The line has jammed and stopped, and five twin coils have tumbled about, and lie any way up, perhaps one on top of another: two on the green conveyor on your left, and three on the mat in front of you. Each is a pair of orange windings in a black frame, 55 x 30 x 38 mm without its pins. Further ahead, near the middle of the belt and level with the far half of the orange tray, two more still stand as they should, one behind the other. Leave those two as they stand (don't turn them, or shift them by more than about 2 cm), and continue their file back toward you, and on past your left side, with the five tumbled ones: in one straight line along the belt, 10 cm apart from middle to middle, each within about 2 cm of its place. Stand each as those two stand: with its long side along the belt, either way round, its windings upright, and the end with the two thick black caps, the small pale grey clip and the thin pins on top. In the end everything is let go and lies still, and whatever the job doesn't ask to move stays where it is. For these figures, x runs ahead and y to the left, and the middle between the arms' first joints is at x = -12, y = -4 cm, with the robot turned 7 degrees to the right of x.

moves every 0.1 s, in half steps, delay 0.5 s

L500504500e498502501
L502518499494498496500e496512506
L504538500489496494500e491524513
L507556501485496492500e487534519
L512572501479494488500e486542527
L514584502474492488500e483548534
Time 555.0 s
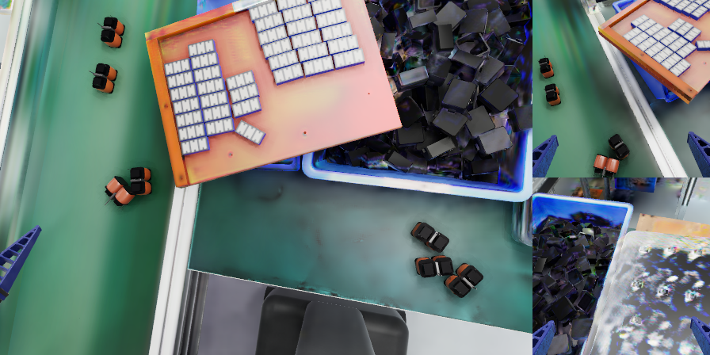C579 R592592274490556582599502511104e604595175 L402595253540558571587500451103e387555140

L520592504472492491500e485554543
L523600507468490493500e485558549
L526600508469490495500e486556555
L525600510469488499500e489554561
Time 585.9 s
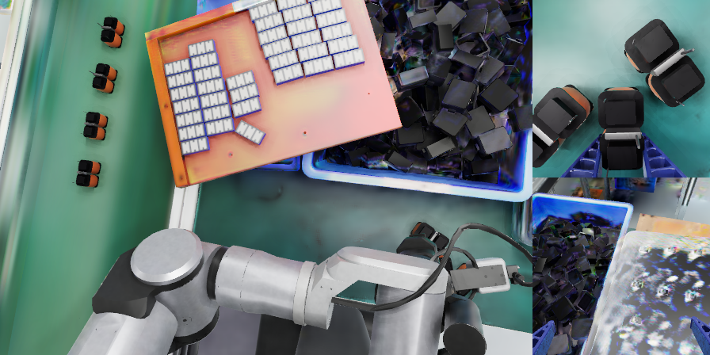C579 R592592274490556582599502511104e604595175 L539671226533594505514500401030e453604228

L503468501
L503470501e503476525
L503470501e504472527
L500470504
L500470500
L501480502
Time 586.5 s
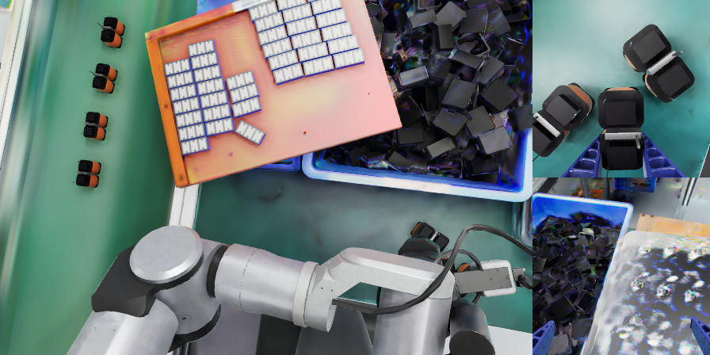C579 R592592274490556582599502511104e604595175 L539666226533594505514500401030e454603229

L503492501
hold
hold
L499498498497498499490e495502498
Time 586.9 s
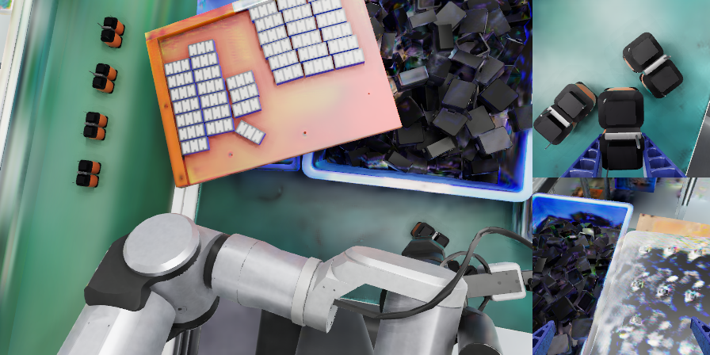C579 R592592274490556582599502511104e604595175 L539661226533594505514500401030e455599233

L497496495489496494490e481512493
L492494488477490489490e462524485
L488490488470484483490e444534475
L482482491465480477490e430540464
L472478502461474474490e418544452
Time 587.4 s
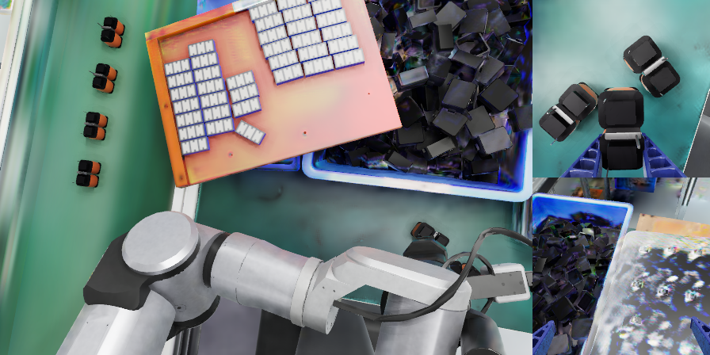C579 R592592274490556582599502511104e604595175 L539659226533594505514500401030e454599233

L459476517462468471490e407542438
L442474532466462470490e399538426
L423476543472460469490e395528413
L405480551478458473490e395516404
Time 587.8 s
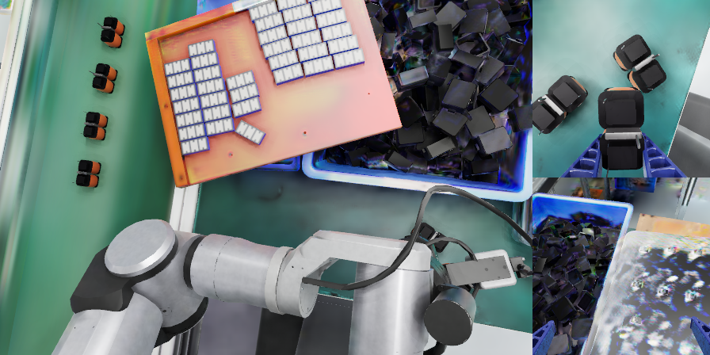C579 R592592274490556582599502511104e604595175 L537657224542590492521482404030e446604229

L388484553485458478490e399504397
L377486549492460484490e405490397
L371486541497462488490e412476398
L371486532502468495490e422466404
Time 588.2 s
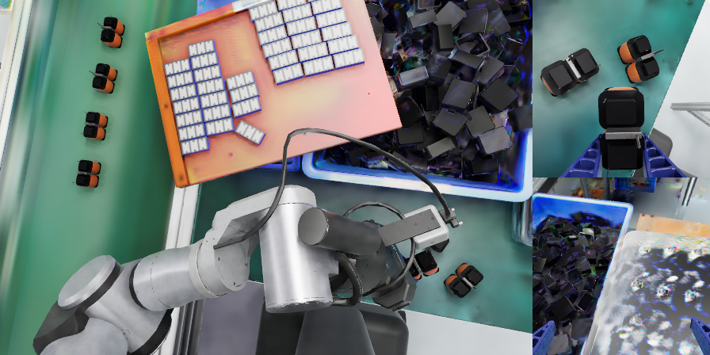C579 R592592274490556582599502511104e604595175 L528652228563576482534453419030e427611217

L381486520506474499490e433460414
L397484511507478501490e445458426
L416486504505484502490e458462440
L439490502504490503490e471470458
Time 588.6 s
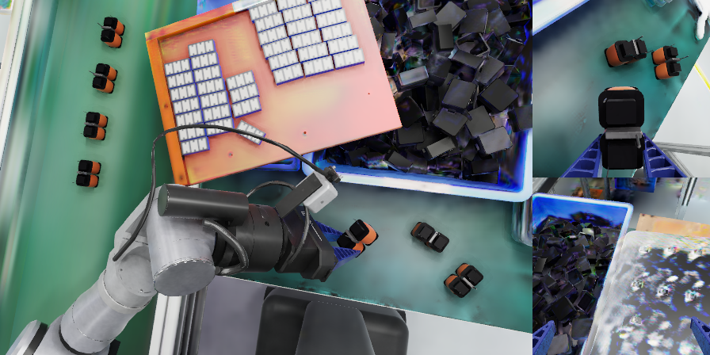C579 R592592274490556582599502511104e604595175 L505648238577564496547440435030e407611197

L465494501501494502490e484482476
L487496500e493492490
hold
hold
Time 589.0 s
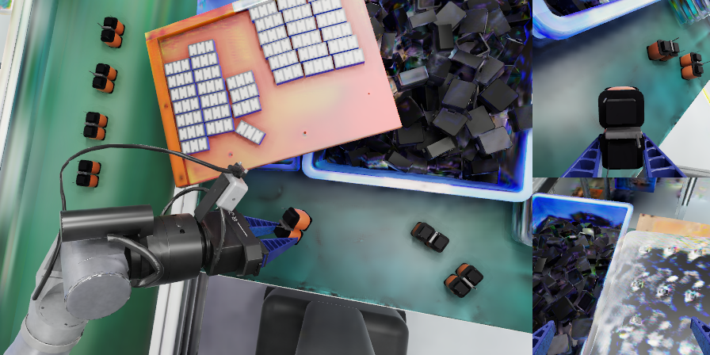C579 R592592274490556582599502511104e604595175 L482645242577563512557441442030e395604181

hold
hold
L459520512502492508490e493490486
L352568537498472529490e476464463
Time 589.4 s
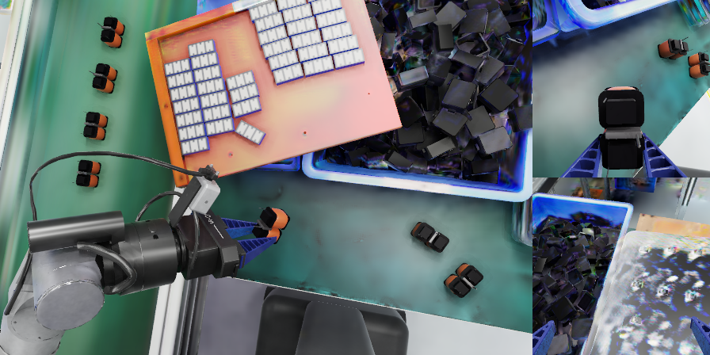C579 R592592274490556582599502511104e604595175 L476644243576563515559442444030e391600176

L209610549495450555490e457430441
L287574527495466540490e470448461
L241554500494464549490e470438461
L150532479496458566490e466410452
L239518477494470549490e476434467
L304488469495480536490e484448481
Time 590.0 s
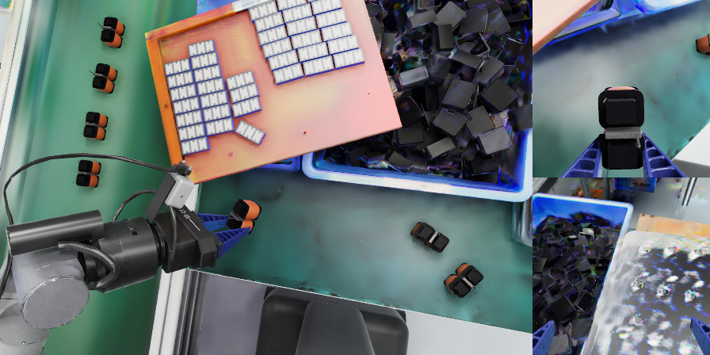C579 R592592274490556582599502511104e604595175 L464649246569569521568448449030e389597173

L333480470496484533490e489454485
L390486479497488521490e493472490
L482498495
hold
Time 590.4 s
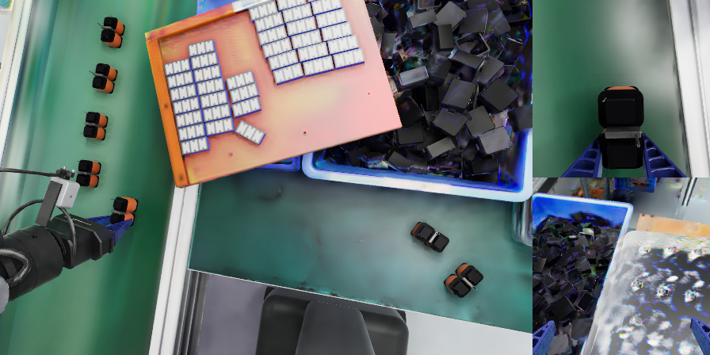C579 R592592274490556582599502511104e604595175 L397663248524591534596484476030e381581163

hold
hold
L497510499
L499522498
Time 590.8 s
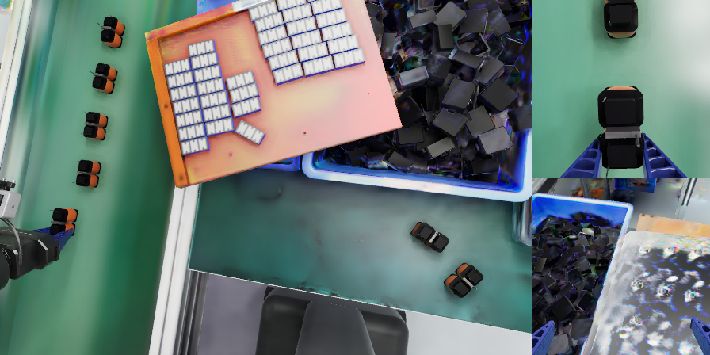C579 R592592274490556582599502511104e604595175 L372660243505594533599500485030e379574160

L502528499
L500528500
L500526500
L500526500
L502520499
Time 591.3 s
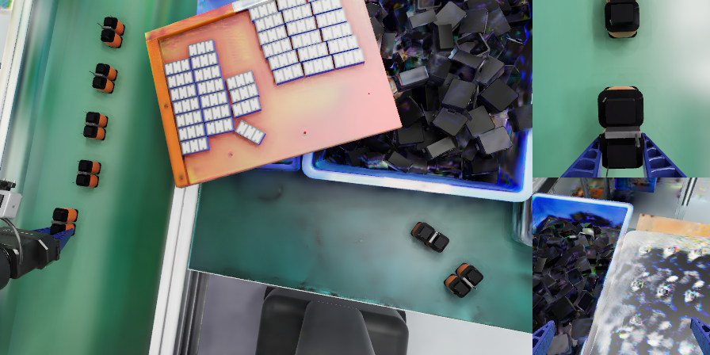C579 R592592274490556582599502511104e604595175 L371661243505594533599500485030e379574161

L500516500
L500514500
L501510502
L500506500500500500524
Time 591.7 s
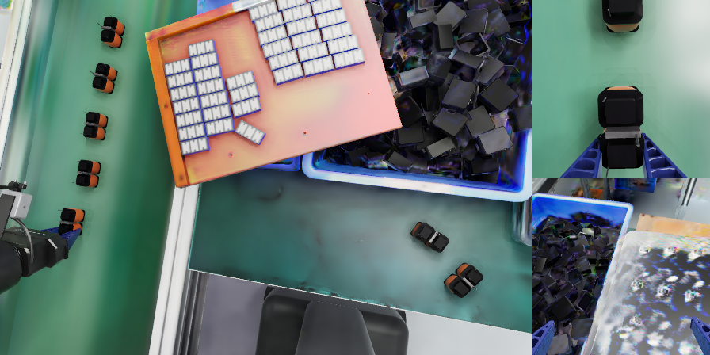C579 R592592274490556582599502511104e604595175 L371667243505594533599500485030e380577161

L500502500500500500524
L502502499500500500517
hold
hold
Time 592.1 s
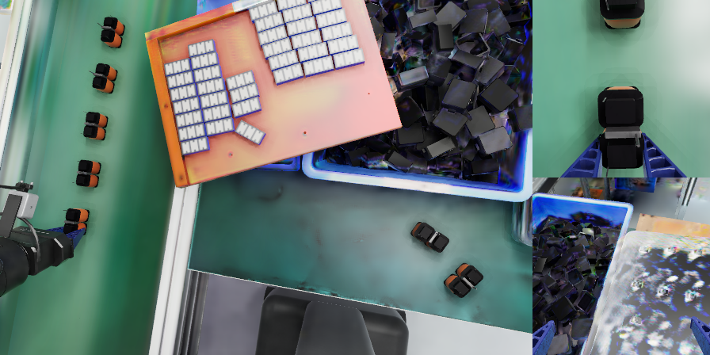C579 R592592274490556582599502511104e604595175 L372670243505594533599500485030e381579162

hold
hold
L499490498
L498480496
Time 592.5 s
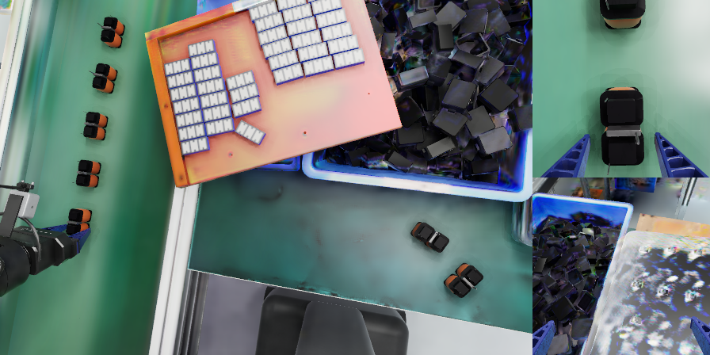C579 R592592274490556582599502511104e604595175 L371670243505594533599500485053e381579162

L497476495
L497476495
L497476495
L497474495
L497474495500500500524
L497476495500500500524
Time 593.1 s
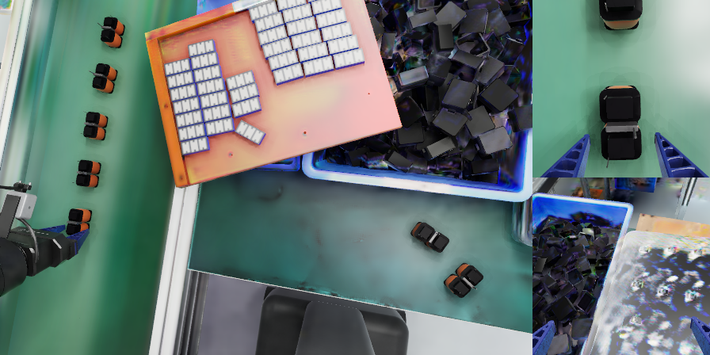C579 R592592274490556582599502511104e604595175 L372668243505594534599500485053e381578162

L497476495500500500514
L497476495
L498484496
L499494498
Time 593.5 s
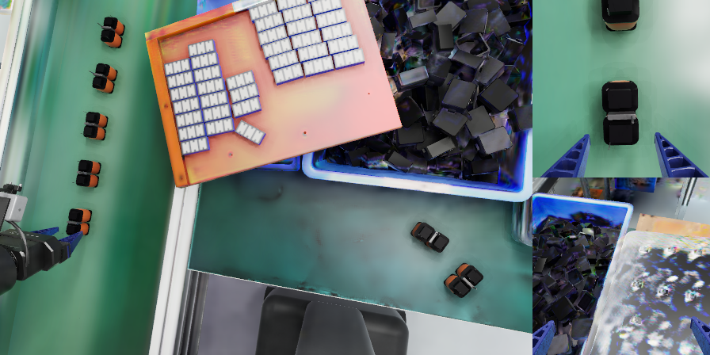C579 R592592274490556582599502511104e604595175 L372664242505594533599500485053e380575160

hold
hold
hold
L512496516504502498500e500504504
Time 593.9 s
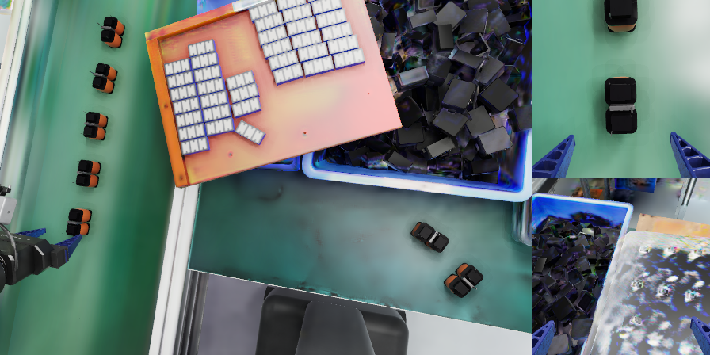C579 R592592274490556582599502511104e604595175 L371659242505594534599500485077e380573158

L554488563518506491500e500518513
L612472626538512482500e502536528
L669444666551516472500e505552544
L714402687563522464500e510562559
L746354680570526456500e515564570
L652402598540516472500e510538544
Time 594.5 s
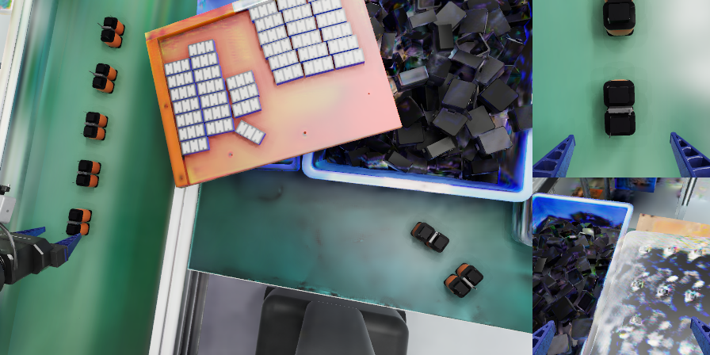C579 R592592274490556582599502511104e604595175 L372658242506594534599500485077e380573158

L657380574539518470500e512534549
L705322578554524455500e521544568
L651362548540520468500e515530550
L626372518532518469500e515522546
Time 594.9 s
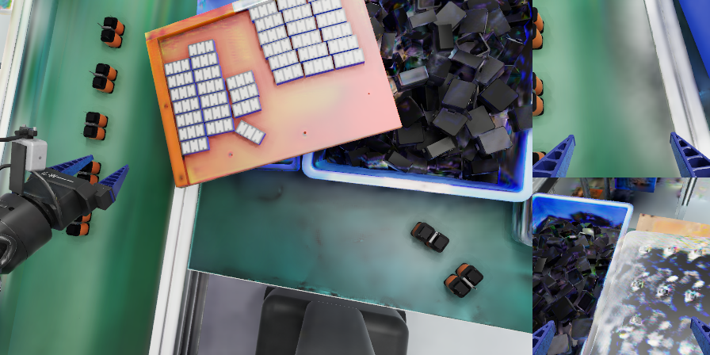C579 R592592274490556582599502511104e604595175 L410642278531568566594487470077e381583168

L645340507538522462500e519524555
L642332491538524462500e521522559
L582400486520514477500e512512534
L532462492507506492500e505504515
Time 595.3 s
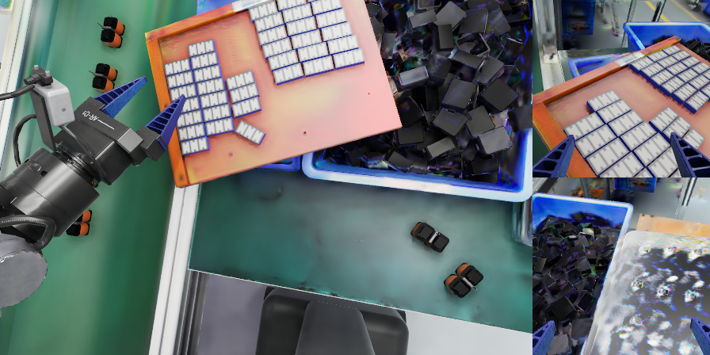C579 R592592274490556582599502511104e604595175 L445613295554533577584477451077e384592180

L508492498
hold
hold
hold
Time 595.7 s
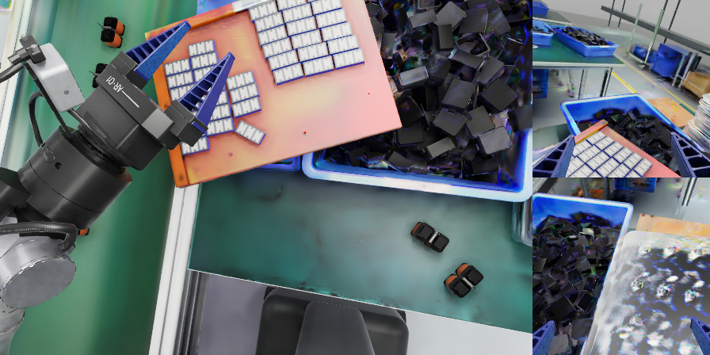C579 R592592274490556582599502511104e604595175 L470585296568501573571471435077e387596189

hold
L506506499497502499500e501502502
L523520498492504497500e509508509
L549542492481510493500e519518522
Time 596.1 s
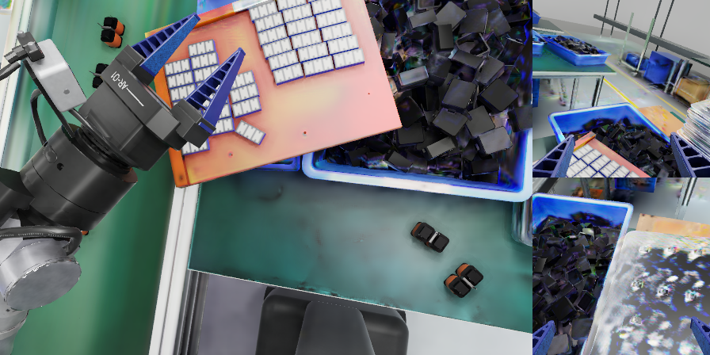C579 R592592274490556582599502511104e604595175 L472582295569499572569471433077e388596191

L579560485470516492500e531528534
L606574477462520494500e543532548
L632584460458526495500e554534559
L653592439453530500500e566532564
L665596418451534508500e576528572
L672596395450536515500e586520579
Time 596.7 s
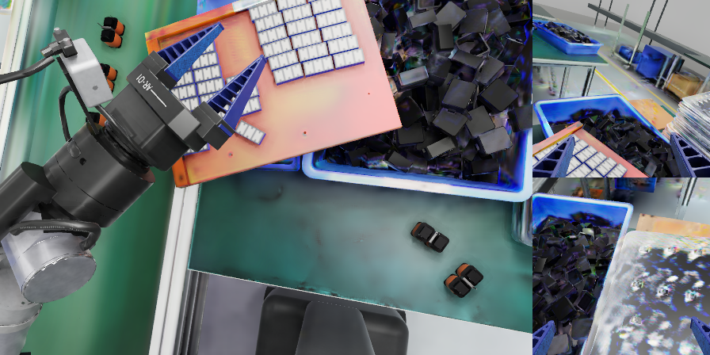C579 R592592274490556582599502511104e604595175 L479588294573503568564463433077e391599194

L664598374454536524500e595510579
L646600358462536536500e601500578
L617602354469532546500e606488576
L586600362481526553500e608478569
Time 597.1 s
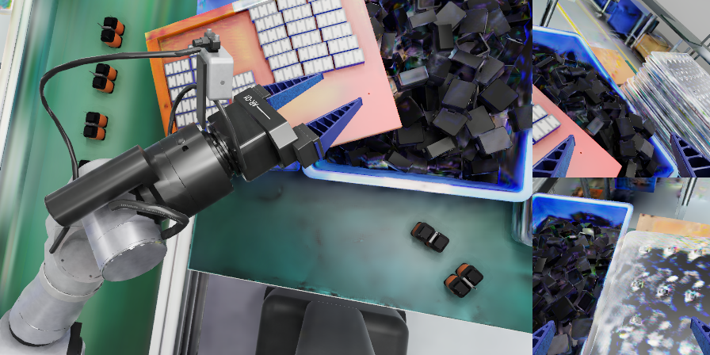C579 R592592274490556582599502511104e604595175 L503604287583519553553443438077e400605204

L552598380494522558500e606470561
L520592407505516557500e601462550
L493584439516508557500e594458540
L477570469527502552500e587458530
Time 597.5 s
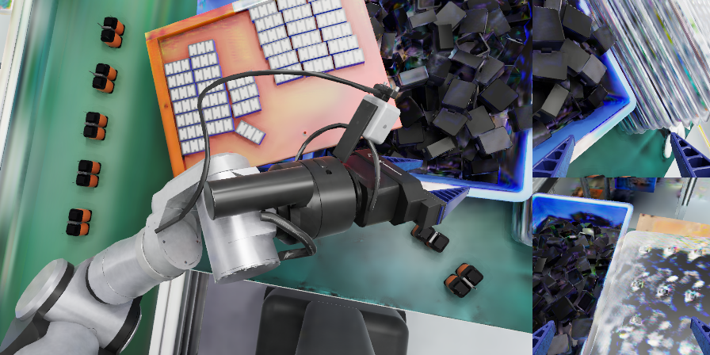C579 R592592274490556582599502511104e604595175 L538628258584551517552432448077e422607221

L471550496531500543500e576460521
L470534512532498536500e564462514
L474520524531496528500e553468508
L480510523525498519500e537476504
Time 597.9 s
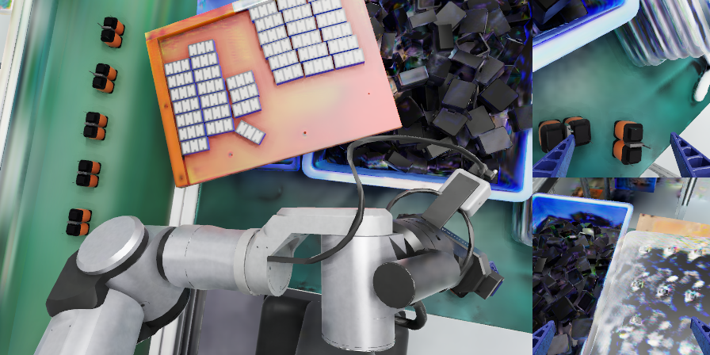C579 R592592274490556582599502511104e604595175 L548646237562579504567450445077e441602232

L488506517516498510500e521486501
L496502506506500504500e507494501
hold
hold
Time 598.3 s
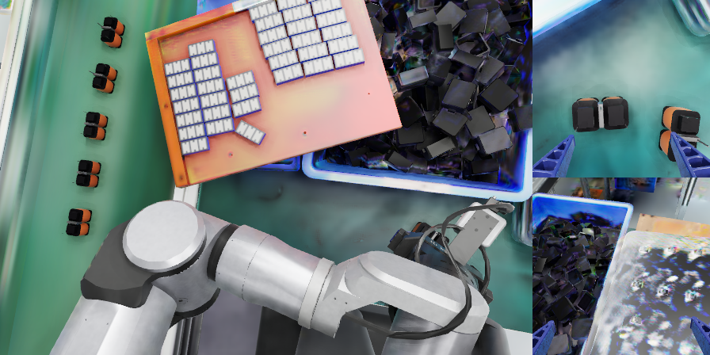C579 R592592274490556582599502511104e604595175 L542657235531592525579489439077e458593237

hold
hold
L501512502
L502522504
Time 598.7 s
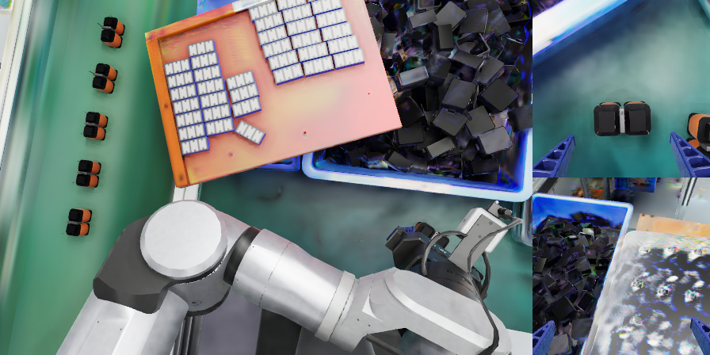C579 R592592274490556582599502511104e604595175 L539658238525591533580500440077e463591237

L501528502
L503530501
L503530501
L501530502e504496500
L502528504e505494502
L503526505
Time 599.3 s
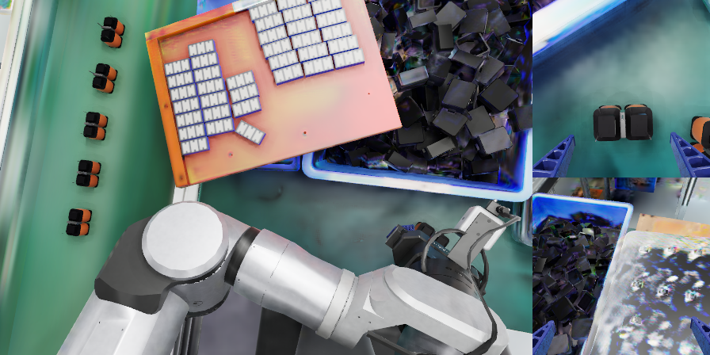C579 R592592274490556582599502511104e604595175 L540661238525591533580500440077e463591237

L502520504
L501518502
L500510500500498500466
L499506498500498500466
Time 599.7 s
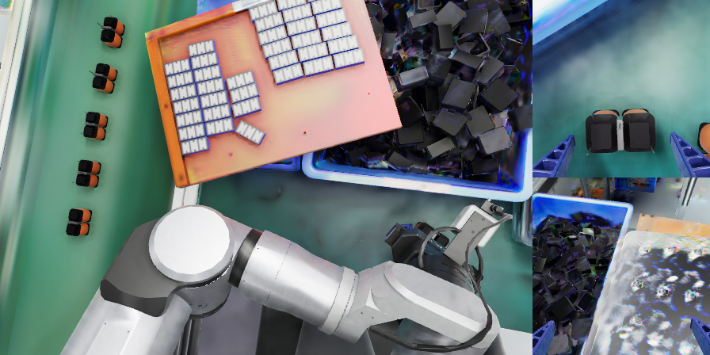C579 R592592274490556582599502511104e604595175 L540667239525591533580500440077e463592236

L499502498500500500479
L499502498500500500489
L499502498500500500489
L500502500500500500489
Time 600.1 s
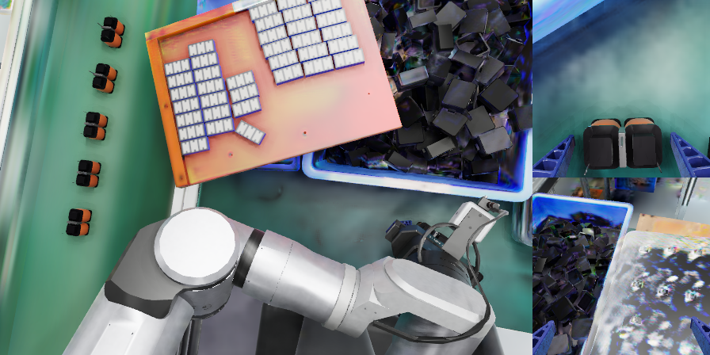C579 R592592274490556582599502511104e604595175 L541670240525591533580500440077e464592236

L500492500
L500480500
L502472499
L503468501
L503470501e503474516
L504470503e503472516
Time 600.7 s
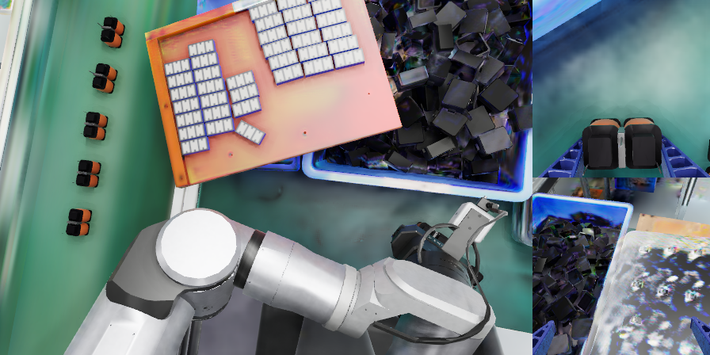C579 R592592274490556582599502511104e604595175 L541670239525591534580501440055e464592235

L504470503
L503470501
L504480500
L503490501
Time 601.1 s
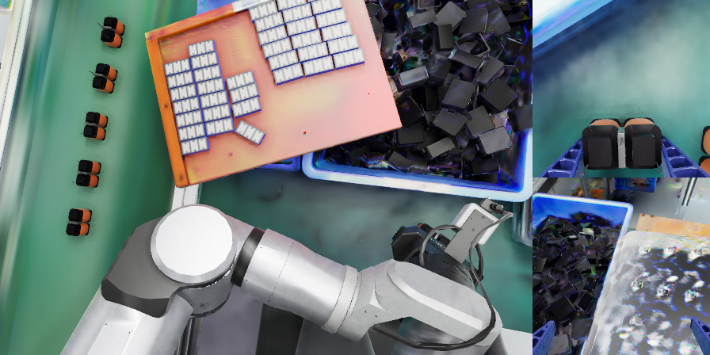C579 R592592274490556582599502511104e604595175 L540666239524591533580501440055e464591237

L501496502
L501496502
L503496501
L503496501
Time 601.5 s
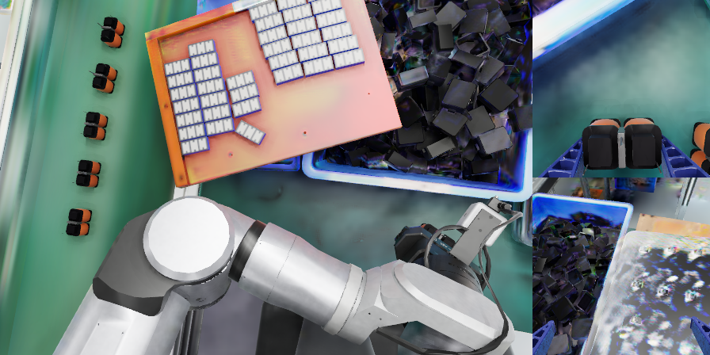C579 R592592274490556582599502511104e604595175 L541661239524591534580501440055e465587239

hold
hold
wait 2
L498500496497498499490e494504501
L491500486487492495490e481514498
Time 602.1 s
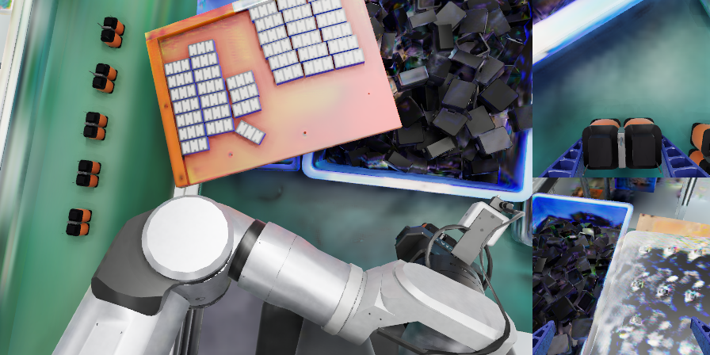C579 R592592274490556582599502511104e604595175 L541660239525591534580500440055e464587239

L478502473474482492490e463530496
L468498464464472490490e447542490
L461494459456466487490e432552481
L450488464451460485490e417558470
L435486471451454485490e405562458
L422484479451450485490e395560446
L405484487454448486490e388554431
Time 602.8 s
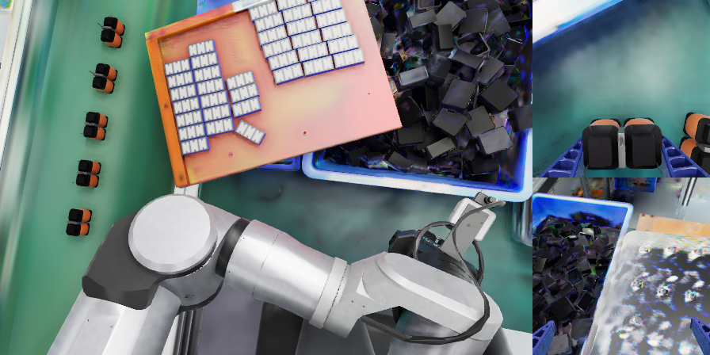C579 R592592274490556582599502511104e604595175 L538660236525594524585490448055e459591238

L389486495458446491490e386544419
L377490492464448495490e389532409
L368492487471452498490e392518403
L363494481475456503490e400504401
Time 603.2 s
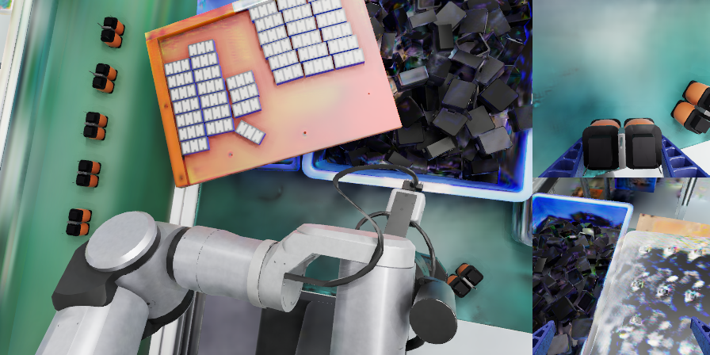C579 R592592274490556582599502511104e604595175 L528658230530595504593472477055e444600233

L366494475479462508490e411490405
L375494470485468511490e423482412
L392492467490474511490e437476423
L411492467492480511490e450474437
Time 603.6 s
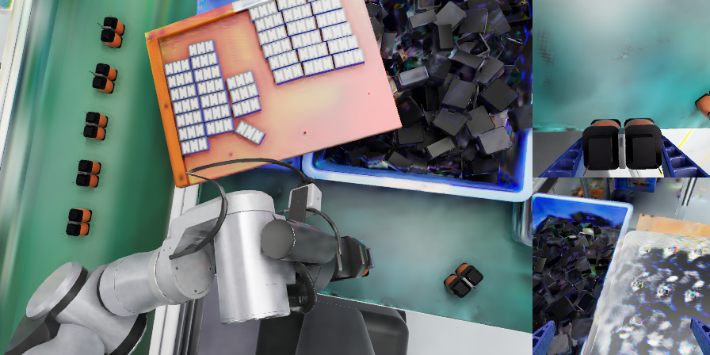C579 R592592274490556582599502511104e604595175 L506655228538592488591465522055e421609218

L434494473494486510490e465478454
L461496483496492506490e481486474
L485498492e492494488
L496500497
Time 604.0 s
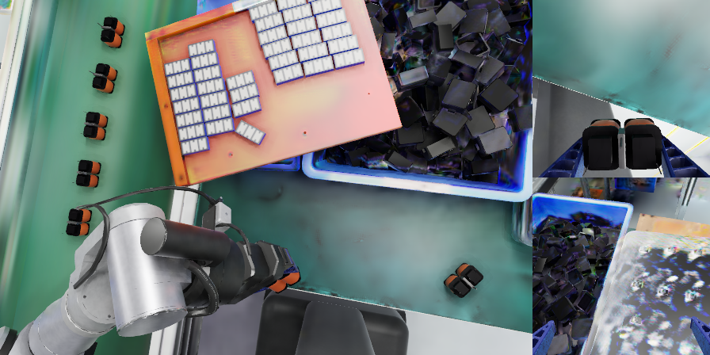C579 R592592274490556582599502511104e604595175 L476653222537592485581476553055e402608198

hold
hold
hold
L488508508501494502490e498498492
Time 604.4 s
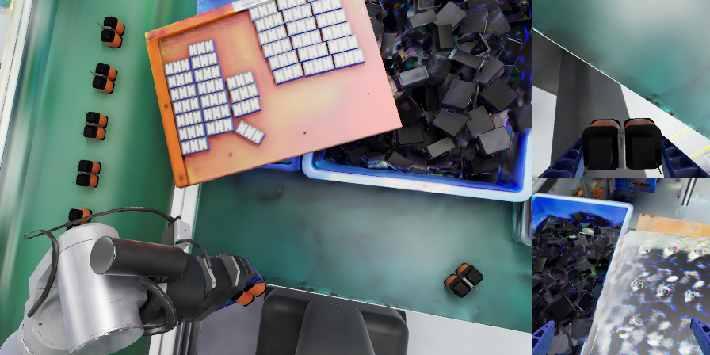C579 R592592274490556582599502511104e604595175 L465652218533593485578482560055e395604189

L451528532505476511490e492494468
L391550560511454524490e484488439
L325562565513438538490e480478416
L264560547515430550490e480466401
L218544511515432559490e482454396
L200516473510440564490e485446399
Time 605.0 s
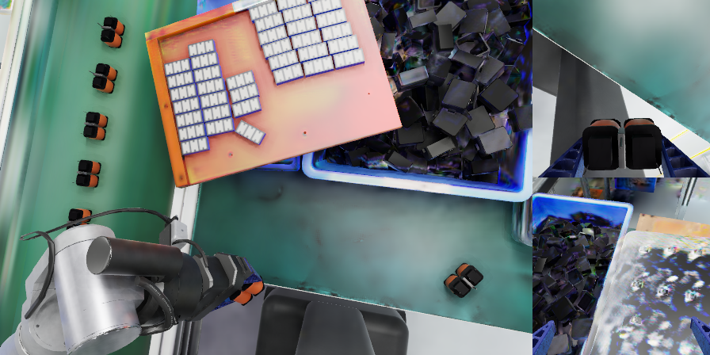C579 R592592274490556582599502511104e604595175 L462653220532594487575483564055e394603186

L217486443506450564490e490446414
L273468437503464554490e495452434
L362470452500480533490e498468459
L445486477500492513490e500486482
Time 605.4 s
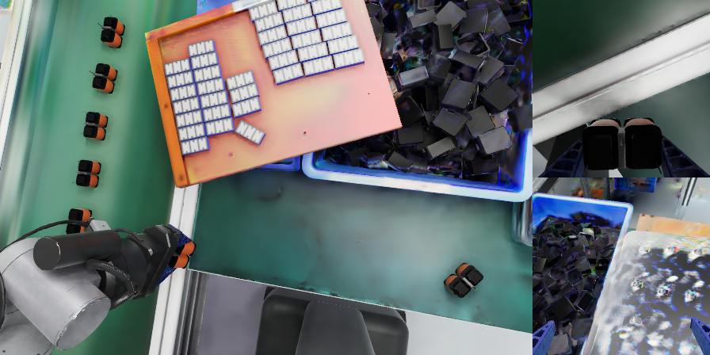C579 R592592274490556582599502511104e604595175 L423664232504600508545492589055e391598171

L489498494
hold
hold
hold
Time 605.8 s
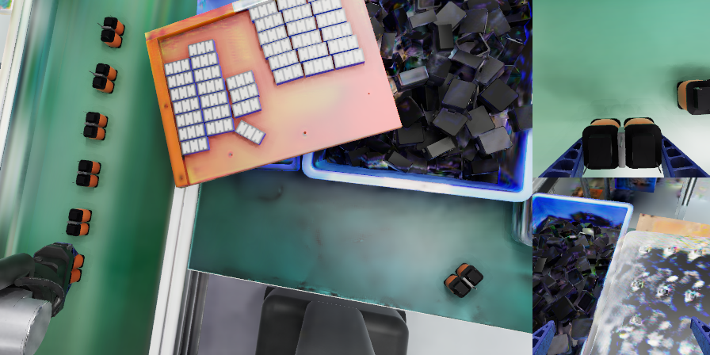C579 R592592274490556582599502511104e604595175 L372661223462592507517500599055e389589155

L500510500
L500522500
L502528499
L502526499
L501526502
L501526502
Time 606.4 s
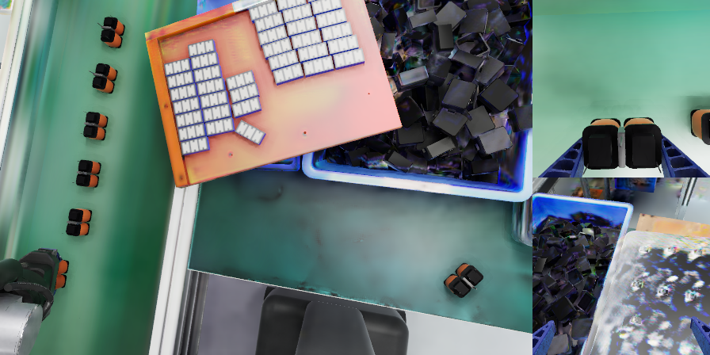C579 R592592274490556582599502511104e604595175 L367660221458591506515500599055e389587153

L501520502
L501516502
L501512502
L503510501
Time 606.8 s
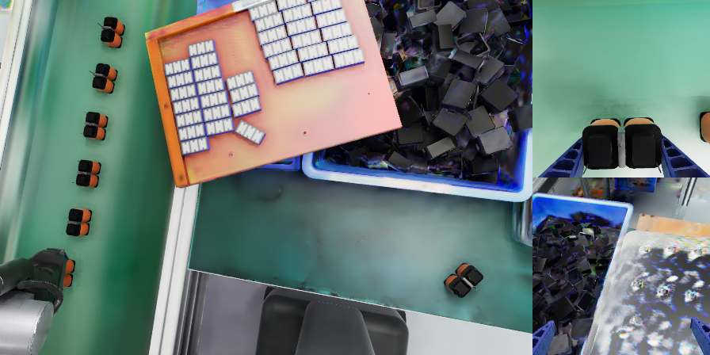C579 R592592274490556582599502511104e604595175 L367665221458591506515500599055e390589154

L501504502500500500523
L501502502502500499523
L501500502502500499516
hold
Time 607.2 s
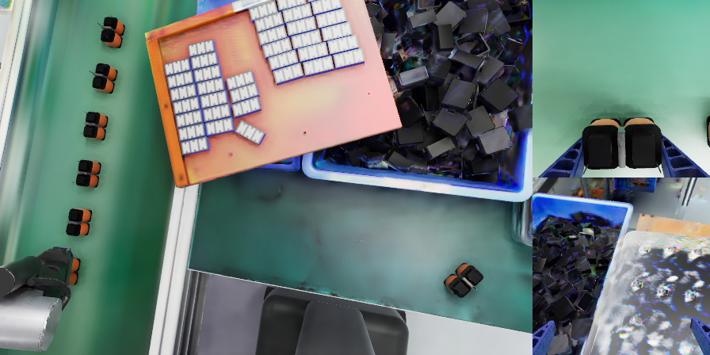C579 R592592274490556582599502511104e604595175 L367669221458591506515500599055e391590154

hold
hold
hold
L503490501
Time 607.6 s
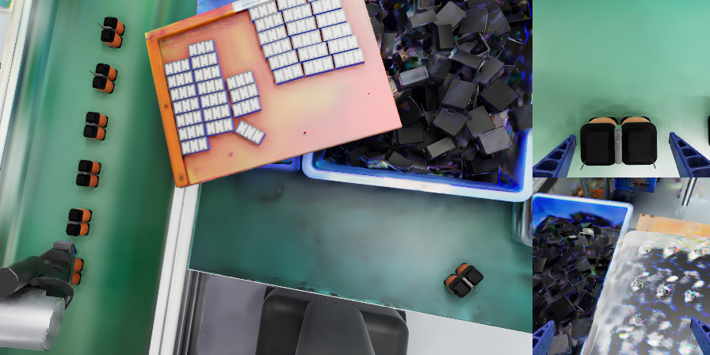C579 R592592274490556582599502511104e604595175 L368670221458591506515500599075e391591154

L504482500
L504476498
L504476498
L504476498
L504476500
L504476498e486482502
